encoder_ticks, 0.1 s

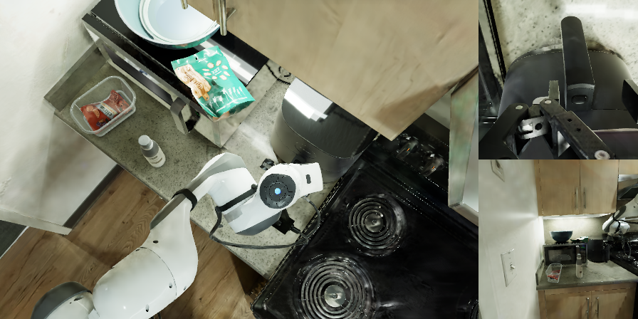R joints -28 35 -14 -91 22 143 -21, 605 -485 197, 31 -15 -94, 51 86 3, 61. Camera 336 -369 1373, 25 1 -97, 7 -100 0
1733,2448,1886,1009,2294,3680,1810,61

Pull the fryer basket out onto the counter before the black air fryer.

1746,2467,1873,1032,2272,3680,1830,60
